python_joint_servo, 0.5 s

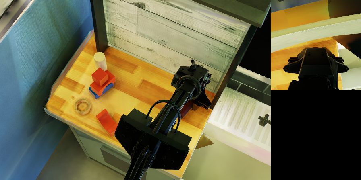R joints 0 45 -9 0 49 11, 423 -8 32, 6 -3 -100, -20 -98 2, 27. Camera 64 -42 843, 36 19 -91, 48 -88 0
arm.servo_j([-0.002, 0.782, -0.165, -0.001, 0.859, 0.183])
arm.gripper.move(0.027)

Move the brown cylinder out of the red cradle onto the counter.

arm.servo_j([-0.011, 0.818, -0.153, 0.015, 0.813, 0.173])
arm.gripper.move(0.021)
